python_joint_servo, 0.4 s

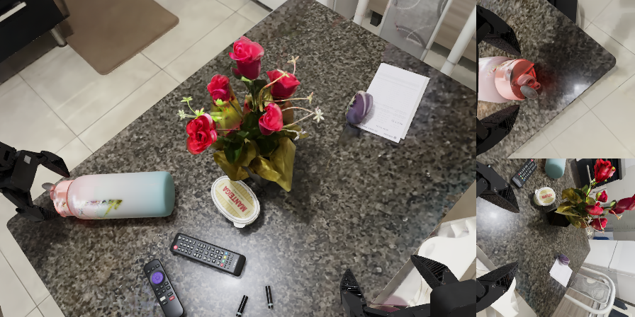R joints 58 -8 -48 -158 -28 44 32, 265 -348 219, 78 19 -59, 23 -97 0, 92. L joints -24 51 -33 -96 161 -28 78, 431 296 56, 1 -26 -97, 100 4 0, 92. Camera 127 -206 810, 47 12 -88, 5 -99 -11
right.servo_j([1.016, -0.133, -0.831, -2.764, -0.497, 0.774, 0.554])
right.gripper.move(0.092)
left.servo_j([-0.420, 0.882, -0.572, -1.680, 2.816, -0.484, 1.363])
left.gripper.move(0.092)

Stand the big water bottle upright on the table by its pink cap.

left.servo_j([-0.418, 0.863, -0.585, -1.652, 2.808, -0.470, 1.345])
